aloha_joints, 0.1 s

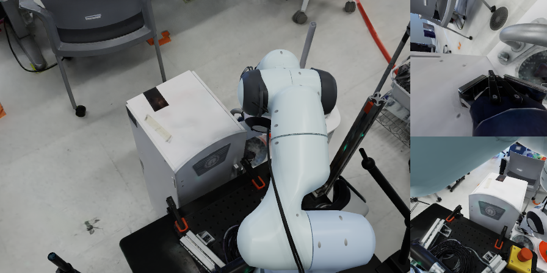R joints -27 68 1 -93 94 140 103, 597 -174 -262, 55 46 -70, -39 -61 -69, 0. Camera -154 296 1068, 48 -26 -84, -47 -88 0
[-0.474, 1.189, 0.012, -1.629, 1.633, 2.443, 1.802, 0.00]

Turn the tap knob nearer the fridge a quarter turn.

[-0.489, 1.224, 0.009, -1.584, 1.614, 2.426, 1.820, 0.00]
